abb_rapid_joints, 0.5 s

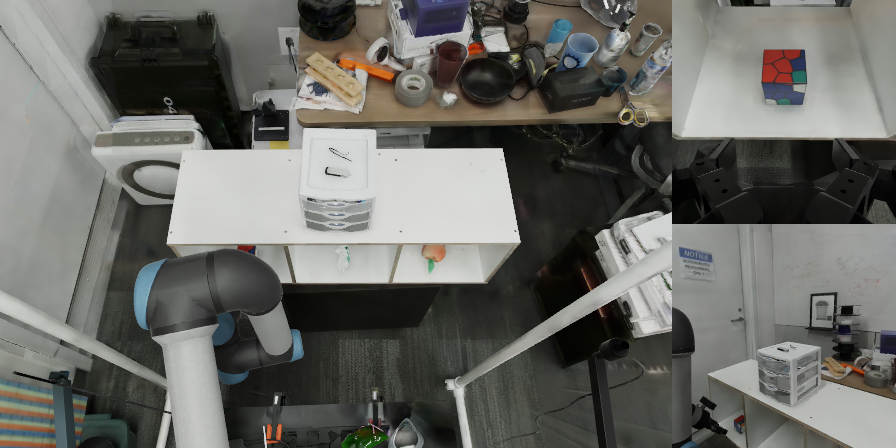R joints -168 -18 115 -227 -97 9, 555 217 -218, 64 0 -77, 0 -100 0, 85. Camera 89 -74 1116, 45 1 -89, 0 -100 -1
MoveAbsJ [-168.5,-17.5,114.9,-226.7,-97.4,9.0], vmax, fine, tool0;
g_MoveTo 84.9;

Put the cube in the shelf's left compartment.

MoveAbsJ [-168.4,-17.7,115.0,-226.7,-97.5,9.1], vmax, fine, tool0;
g_MoveTo 85.0;
